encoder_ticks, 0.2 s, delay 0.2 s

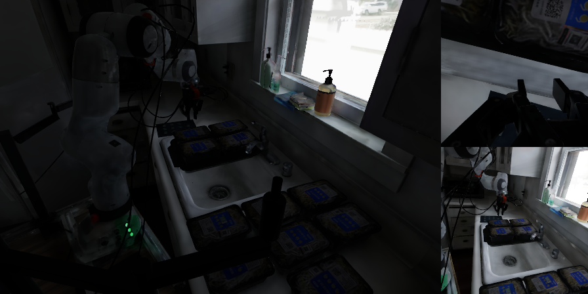R joints 20 16 12 -114 -5 131 -52, 517 312 133, 2 1 -100, -100 4 -1, 37. Camera -92 -675 673, 54 66 -53, 78 -63 0
2270,2225,2187,751,1986,3533,1452,37

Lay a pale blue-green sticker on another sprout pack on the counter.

2321,2391,2187,929,1954,3501,1502,37
